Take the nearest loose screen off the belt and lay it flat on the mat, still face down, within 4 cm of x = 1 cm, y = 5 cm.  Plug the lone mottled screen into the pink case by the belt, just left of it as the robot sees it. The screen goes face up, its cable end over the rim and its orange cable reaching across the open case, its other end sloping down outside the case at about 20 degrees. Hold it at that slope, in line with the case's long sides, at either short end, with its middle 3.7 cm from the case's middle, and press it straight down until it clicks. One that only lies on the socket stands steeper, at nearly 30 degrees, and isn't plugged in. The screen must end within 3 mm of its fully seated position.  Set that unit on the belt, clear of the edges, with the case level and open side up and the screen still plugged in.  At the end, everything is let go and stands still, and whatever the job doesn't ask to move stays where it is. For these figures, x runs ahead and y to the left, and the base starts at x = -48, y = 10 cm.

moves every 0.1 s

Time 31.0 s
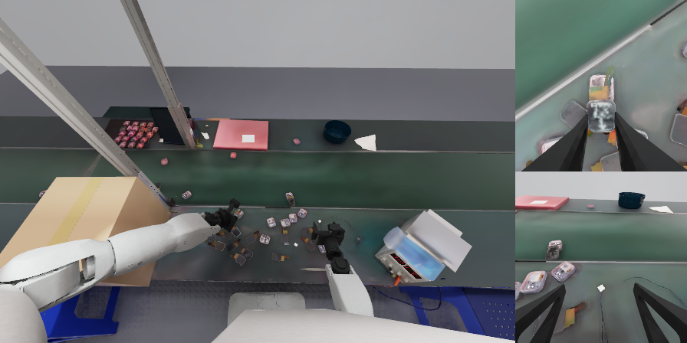C555 R582715323503535594600498498089e573647175 L473724331529586541581501442034e392612251 E500555

L501498500
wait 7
L500502500
L500504500
L500506499501501499490
L499507498
L498507498
L499505499
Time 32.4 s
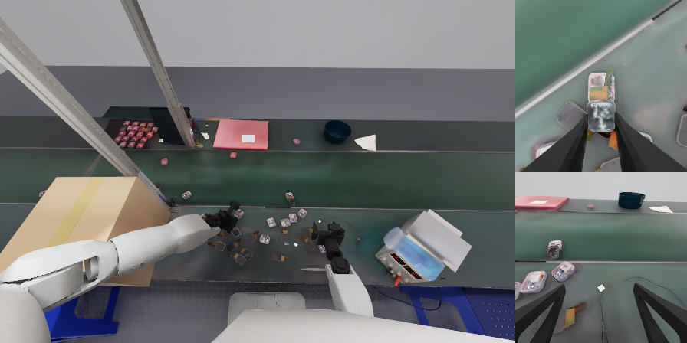C555 R582715323503535594600498498089e573647175 L473727331530586542581501441034e393613251 E500555

L502504499
L501504500e503505496
L500505499e504505495
L500507496
L500507497
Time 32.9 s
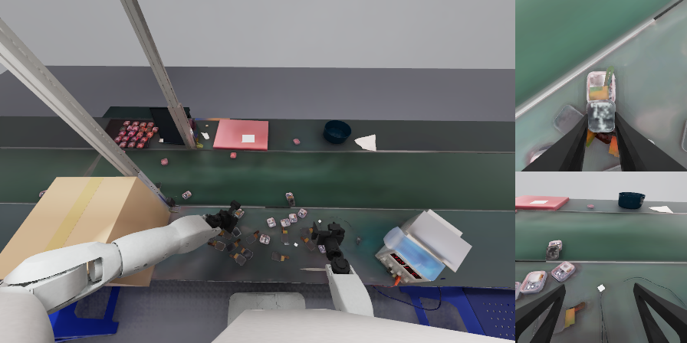C555 R582715323503535594600498498089e573647175 L473728332530585543581501441034e394615250 E500555

L500506498
L500500500
L500500500
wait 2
L500497500
L500494500
L500483513
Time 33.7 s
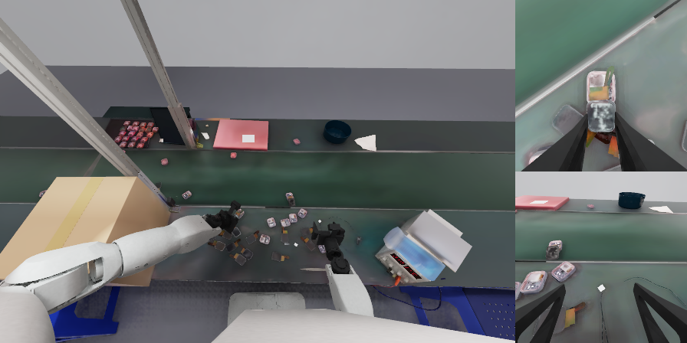C555 R582715323503535594600498498089e573647175 L473729332530585542581501441034e395615250 E500555

L499473526
L498477540
L497485549
L496495543
L503498538
